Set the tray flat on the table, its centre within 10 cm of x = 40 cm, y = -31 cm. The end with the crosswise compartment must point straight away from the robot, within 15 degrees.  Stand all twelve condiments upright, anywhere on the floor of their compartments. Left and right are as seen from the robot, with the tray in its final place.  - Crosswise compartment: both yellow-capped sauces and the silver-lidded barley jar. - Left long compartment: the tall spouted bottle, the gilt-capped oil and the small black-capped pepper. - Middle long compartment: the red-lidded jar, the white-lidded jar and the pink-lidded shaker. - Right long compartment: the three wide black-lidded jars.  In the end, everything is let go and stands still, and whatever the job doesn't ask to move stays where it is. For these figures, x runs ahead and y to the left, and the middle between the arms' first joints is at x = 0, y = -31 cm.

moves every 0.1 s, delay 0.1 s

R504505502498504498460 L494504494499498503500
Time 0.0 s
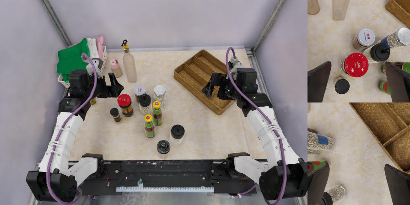C560 R559684374467558575592538510089 L451674376538546580592471473088

R508509505495508495460 L488508488497496505500
R514516512491515491467 L478512475497493509500
R519521518488520489493 L470512465497492513500
R525521526486526487500 L460512453497490516500
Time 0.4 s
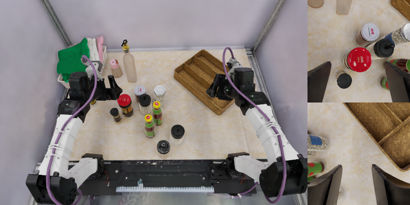C560 R561689376477566572594533500044 L447678371531550580595475479088

R531521531484530486500 L453513446497489518500
R534523534483532487500 L455514450495487518500
R536525535482532489500 L460515456494486518500
R537528532480531492500 L473509472494488515500
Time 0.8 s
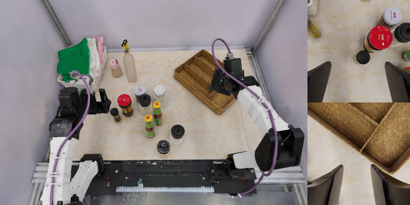C560 R568698387503580560594518471044 L435678357512552585599490492088

R539528532480530494500 L481507485495490513500
R538528529479529497500 L489504493497494509500
R535528524478528500500 L493499497499496506500
R528525516478525503500 L494497499500497503500
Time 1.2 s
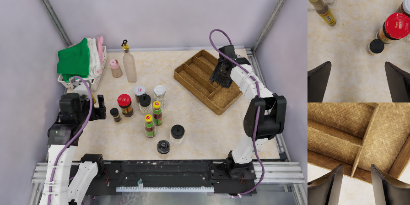C560 R578708402519591538582507443044 L431681353501557582600499500088

R523523509478523506500 L496496500
R518517503482519505500 L498496500
R514512500486515505500 L499495501
R507506494491510503500 L499495501
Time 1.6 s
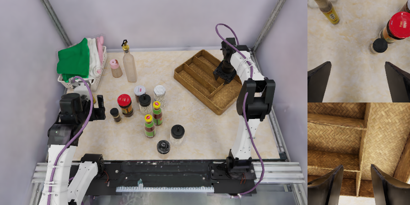C560 R584714407520595522571501430044 L430681353500558582600500500088

R503501491494506502500 L499495501
R501499491496504501500 L500495501
R501498493497503501500 L500495501
R502498495497503500500 L500496501
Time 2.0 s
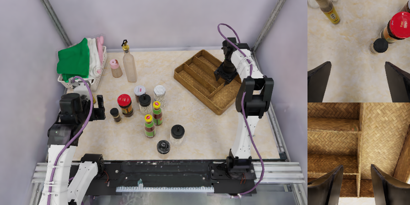C560 R584715406520596518569499427044 L430680353499557582600500501088

R502498495498502500500 L500497501
R502498497
R502501497
R502501498
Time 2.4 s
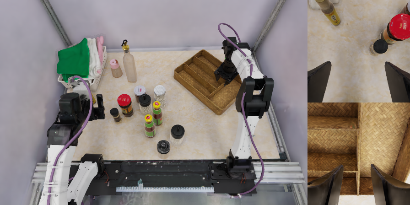C560 R584714405520597516568499427044 L430680353499557582600500501088

hold
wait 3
R502509504
R502517507502500500500
R502528507
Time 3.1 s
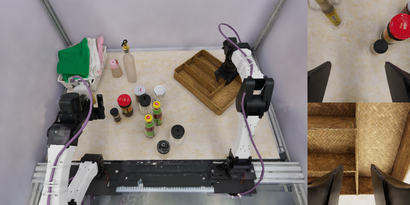C560 R585715405520597515567498426044 L430680353499557582600501500088

R502537506
R501536502501499500500
R501532502501499500500
R500520503
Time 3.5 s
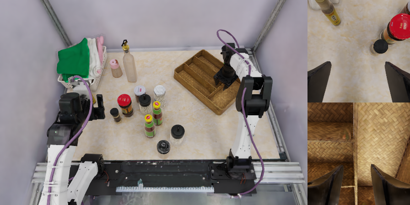C560 R585725404520597514567497426044 L430680353499557582600501500088

R500511504
R500506504
R500505502
R500505501
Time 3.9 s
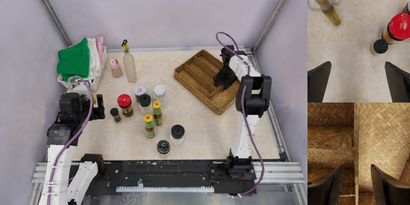C560 R585726405520597516567498426044 L430680353499557582600501500088

R500505500
R500502500
hold
hold
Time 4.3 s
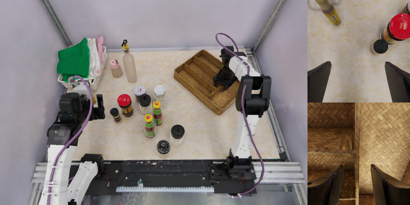C560 R585728405520597516567499426044 L430680353499557582600501500088

hold
hold
R499500499499500500460
R499500500499500500460
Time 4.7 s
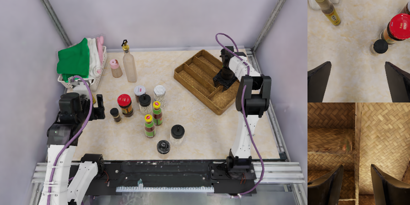C560 R585728405520597516567498426030 L430680353499557582600501500088

R499499500499500500470
R500500498499499500495
R500500498499499499495
R500500498498499499495
R500499500499496500495
R501499503501492500495
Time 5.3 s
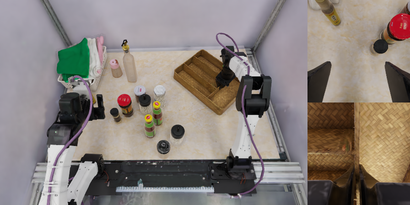C560 R585728406519597517567500426005 L430680353499557582600501500088

R503499506501486500495
R504499506501480500495
R506499506501472500495
R508499507501466500495
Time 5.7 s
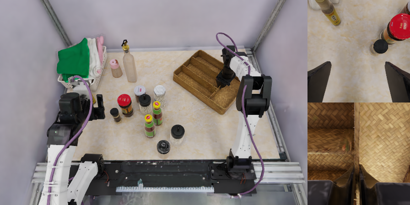C560 R586728407516597520575501434005 L430680353499557582600501500088

R507499507500460499495
R506499507500457499495
R504500506499455499495
R502500503498454499495
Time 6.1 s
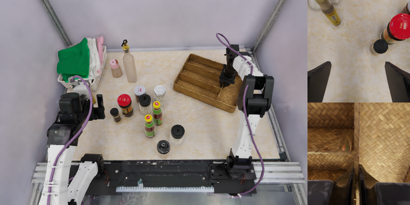C560 R589728409508597524593502463005 L430680353499557582600501500088

R499500504498453499495
R497500504498453499496
R496500504498453500496
R494501505499453500496
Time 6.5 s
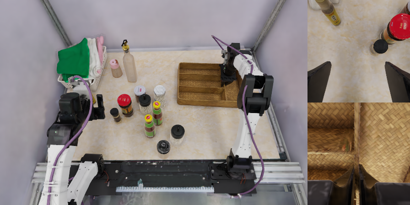C560 R589728411498597524600502502005 L430680353499557582600501500088

R491500504499453500496
R488500504500453500496
R485501502500453500496
R480500501501453501496
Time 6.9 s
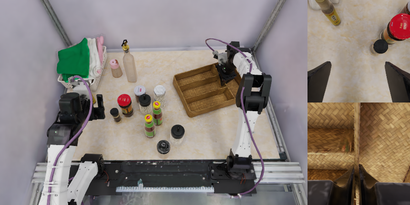C560 R588728412489597521592502540005 L430680353499557582600501500088

R475500499501453501496
R472500498501453501495
R470500496501454502496
R469500494501454503496
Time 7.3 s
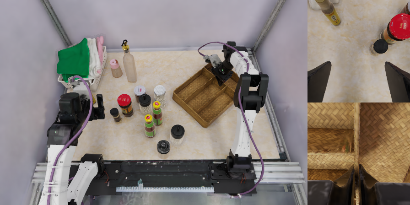C560 R583728411482597514569502573005 L430680353499557582600501500088

R467500490501455503496
R466500488501456504496
R464500484502458504496
R464500481502459504496
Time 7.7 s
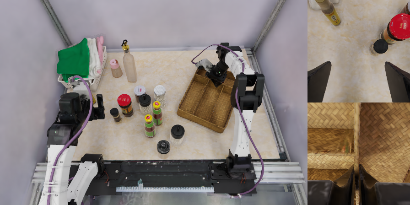C560 R578728409479598507538502592005 L430680353499557582600501500088

R465499480503463504495
R467499483504467505496
R472499483503474505496
R477499484502479504496
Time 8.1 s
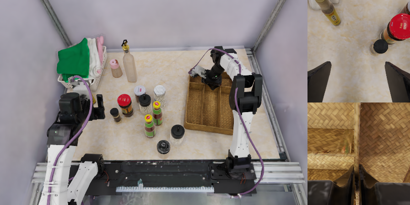C560 R572728403478597501511502599005 L430680353499557582600501500088

R481499489502485504496
R483499493502490504496
R485499496502492504496
R486498497501494504496
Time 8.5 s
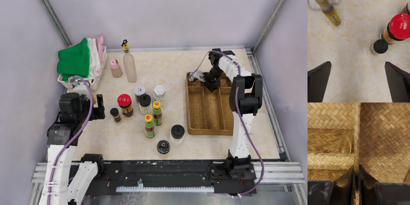C560 R570728401477597499504502600005 L430680353499557582600501500088

R487498497501494504496
R486498497501494504496
R487499498501495504496
R489499498501496504496
R493499499501498504496
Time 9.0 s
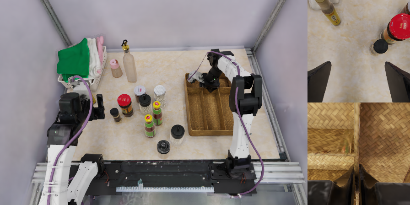C560 R568728400477597498498501600005 L430680353499557582600501500088

R496499501501500503496
R497499502501501503496
R497499502501501503496
R497499502501501503496
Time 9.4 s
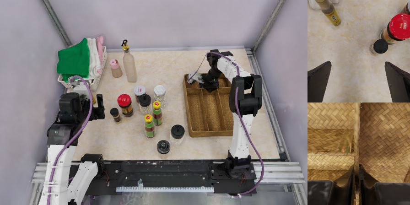C560 R568728400476597498497501600005 L430680353499557582600501500088

R497499502
R497499502
R498499503
R498499503
R499499503
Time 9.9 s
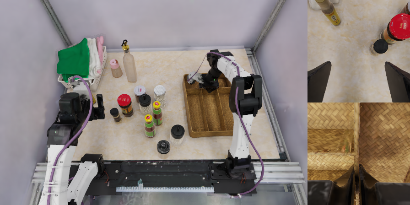C560 R567728400475597498496501600005 L430680353499557582600501500088

R499499503
R500499503
R500499503
R500499503
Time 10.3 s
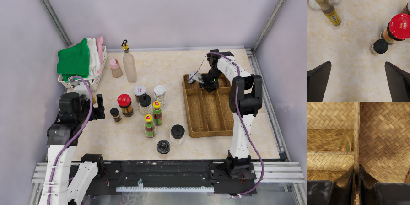C560 R567728400474597498496501600005 L430680353499557582600501500088

R500499503500502500540
R500499503500502500540
R504500501500502497540
R510500498498502494540
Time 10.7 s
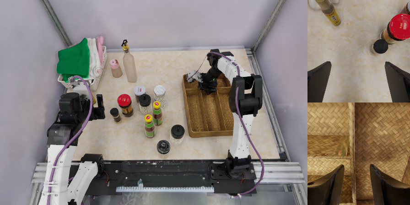C560 R564727401468595500496499600046 L430680353499557582600501500088

R512500496498502493537
R512500496498501493523
R511501497498501493500
R509501497498501494500
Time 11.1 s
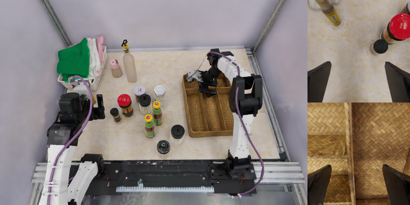C560 R565727402470595501498498600082 L430680353499557582600501500088

R506501497498500496500
R504503496
R502494494497500499500
R500484493497500500500
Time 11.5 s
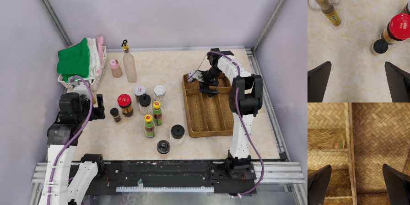C560 R567726401474597500498500600082 L430680353499557582600501500088

R499467494
R499455495
R486453489498500504500
R473457481497500508500
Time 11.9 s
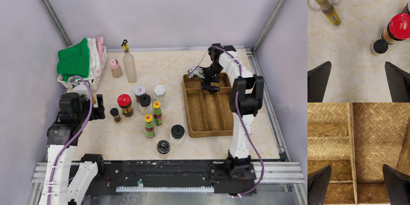C560 R567715403474597501499498600082 L430680353499557582600501500088

R454459469496499513500
R437451463497499518500
R424440468501500522500
R417436473504502525500
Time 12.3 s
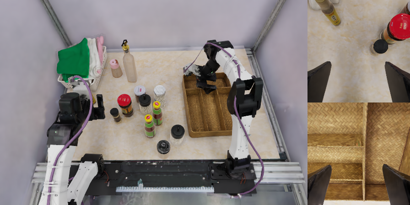C560 R553707394467594496497504600082 L430680353499557582600501500088

R413440479504503526500
R410447482503503527500
R409453485502504528500
R408456488502504530500
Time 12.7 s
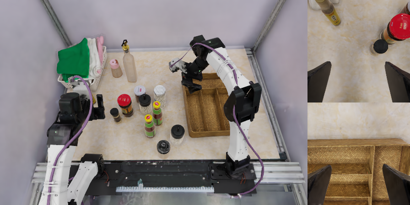C560 R529694388450587497498502600082 L430680353499557582600501500088

R410461492502505533500
R411464495504505536500
R423473498504505534500
R432479501505504532500
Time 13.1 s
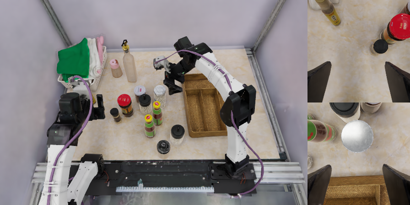C560 R506691383432573499503504600082 L430680353499557582600501500088

R452487506505503525500
R469495507506502518500
R481490506506500514500
R486483504507499511500
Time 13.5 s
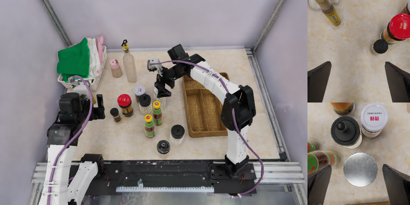C560 R498697384424565502508506599082 L430680353499557582600501500088

R488476503507497511500
R489476501507497510500
R490477499506497509500
R491477499506497509500
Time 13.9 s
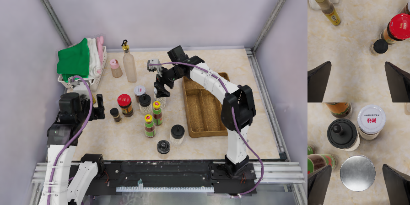C560 R497696385423564504509505600082 L430680353499557582600501500088

R492479498505497508500
R494486499504497506500
R496495499502498503500
R498504500
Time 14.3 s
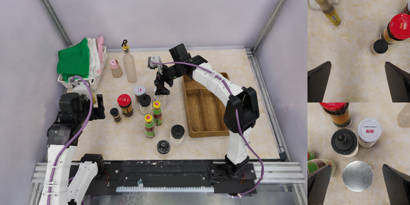C560 R495689385418557505506500600082 L430680353499557582600501500088

R499507500
R500505500
R500505501
R501505501
R501505501
R501505501
R501504501
R501504501
R501504501
R501512503
R501519504501500500500
R501533505
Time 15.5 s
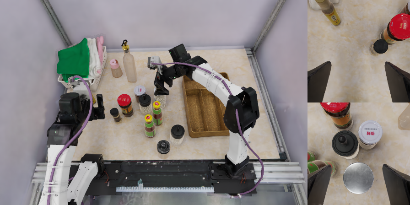C560 R494691384418557504505500600082 L430680353499557582600501500088

R502542506
R502538506502501501500
R502531507502501501500
R500516508503501501500
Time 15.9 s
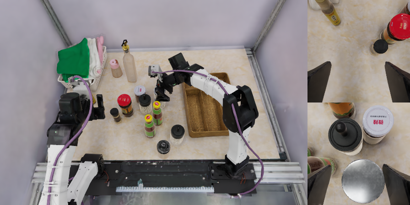C560 R496705382419559502505504600082 L430680353499557582600501500088

R499504510503501502500
R500499509503501502500
R501499508503501501500
R501499506
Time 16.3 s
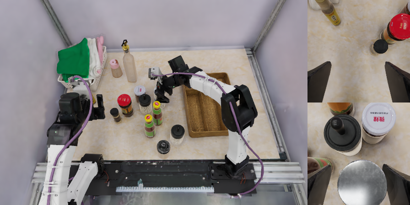C560 R495706383419558503505502600082 L430680353499557582600501500088

R502500505
R502500505
R502501503
R502501503
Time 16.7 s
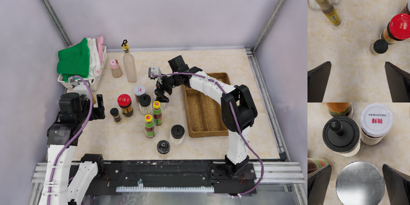C560 R495706384418558503505500600082 L430680353499557582600501500088

R502502502
R502501501
hold
hold
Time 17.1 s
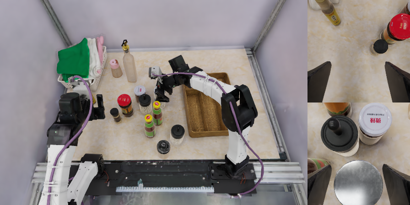C560 R495706384418558504505500600082 L430680353499557582600501500088

hold
R500501500499500500460
R500501500499500500460
R500501500499500500460
R500501499499500500460
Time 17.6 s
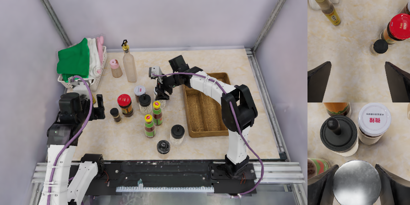C560 R495706385418558504505500600058 L430680353499557582600501500088

R500501499499500500460
R500501499499500500460
R501491498
R501482498
R500472500500500500490
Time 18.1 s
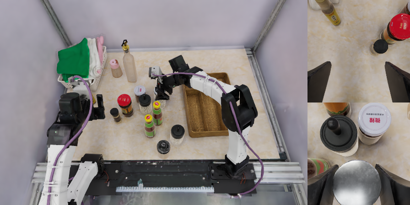C560 R495706384419558504505500600058 L430680353499557582600501500088

R498463503502500502490
R496463505504500503490
R494466505506499505490
R495471504505499505490
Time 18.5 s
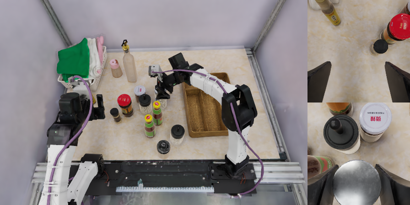C560 R496703384420560503506503600058 L430680353499557582600501500088

R495474504505499505490
R495473504506499505490
R494473505506499505490
R494474505506499505490
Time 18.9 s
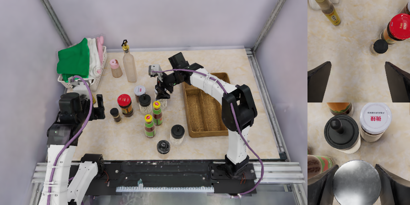C560 R496703384420560503506503600058 L430680353499557582600501500088

R495476504505499505490
R497482501504499504490
R498487498502499503490
R502482500502503502490
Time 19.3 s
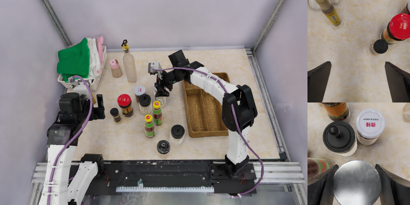C560 R495700386419559505506500600058 L430680353499557582600501500088

R506479502501506501490
R515473511502516502490
R523470520502525503490
R537471529502535502490
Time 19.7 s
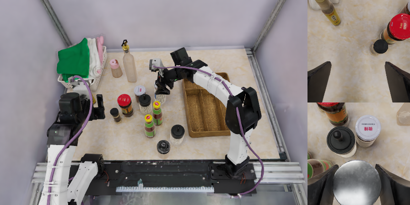C560 R497691386418556512514498599058 L430680353499557582600501500088

R546476535501542502490
R555485542500543501490
R560492547498543500490
R566501551497541499490
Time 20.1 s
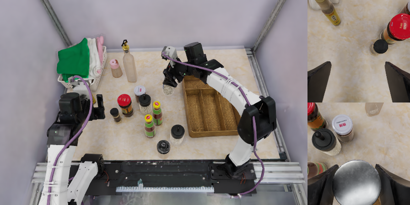C560 R512680395426553541547497588058 L430680353499557582600501500088

R570507551496539498490
R568506551498539498490
R565503552500539499490
R552506545501540499490
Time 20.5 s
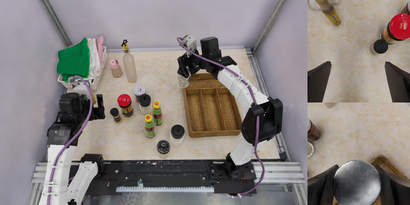C560 R532681407445556562575500566058 L430680353499557582600501500088

R541508540501541499490
R528514531500536499490
R520519523498530499490
R511518518498521498490
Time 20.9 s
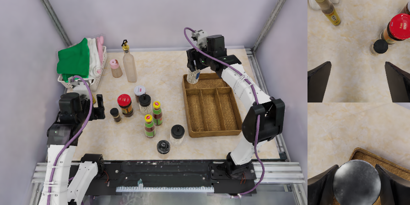C560 R543681413467557575592500540058 L430680353499557582600501500088

R505518515499514498490
R503516514500510498490
R502514513500508498490
R502513513501506498490
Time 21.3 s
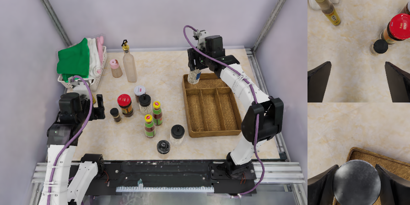C560 R544682414472559576594502533058 L430680353499557582600501500088

R501513512501506497490
R501511511501505498490
R501507508501504498490
R501502505
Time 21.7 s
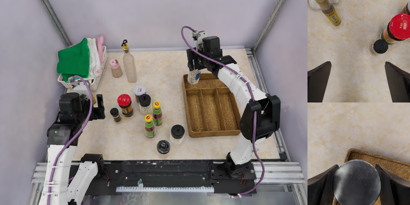C560 R544685416476559577596500529058 L430680353499557582600501500088

R502499502
hold
hold
hold
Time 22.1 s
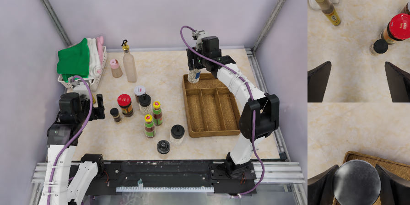C560 R544685417478558578596499528058 L430680353499557582600501500088

R499501498
R499501498
R499501498
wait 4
R500505500500499500490
R499509501501499501490
R499523501
R499534502
R499539503
